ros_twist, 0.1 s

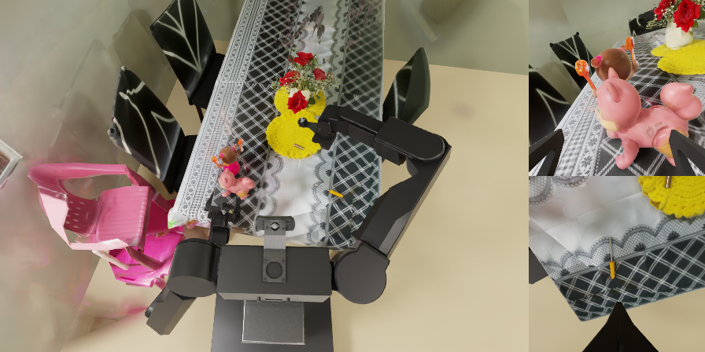R 493 -176 292, 1 -2 -100, 89 -46 2, 0. L 358 201 123, 100 -3 -5, -5 -96 -28, 91. Camera -160 4 1281, 47 3 -88, 3 -100 -2

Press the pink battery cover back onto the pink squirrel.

finished: true
